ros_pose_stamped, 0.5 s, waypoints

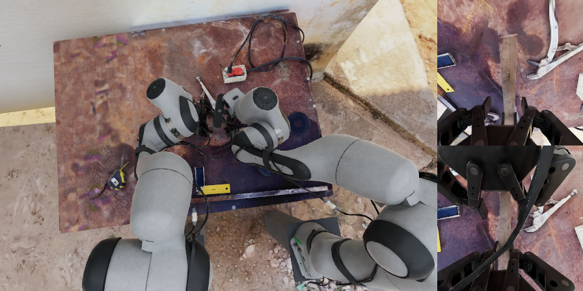R 509 9 133, 7 25 -96, 97 -26 0, 23. L 521 72 139, -10 -40 -91, 96 -28 1, 61. Camera 274 74 1086, 16 -2 -99, -13 -99 0
right_pose: {position: {x: 0.5086, y: 0.0087, z: 0.1327}, orientation: {x: -0.787, y: -0.603, z: -0.105, w: 0.081}}
right_gripper: {position: 0.0234}
left_pose: {position: {x: 0.5208, y: 0.0722, z: 0.1387}, orientation: {x: 0.782, y: 0.587, z: -0.163, w: 0.130}}
left_gripper: {position: 0.0611}

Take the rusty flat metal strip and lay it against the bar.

right_pose: {position: {x: 0.5083, y: 0.0086, z: 0.1326}, orientation: {x: -0.787, y: -0.603, z: -0.105, w: 0.081}}
right_gripper: {position: 0.0002}
left_pose: {position: {x: 0.5262, y: 0.0730, z: 0.1312}, orientation: {x: 0.778, y: 0.595, z: -0.161, w: 0.123}}
left_gripper: {position: 0.0615}
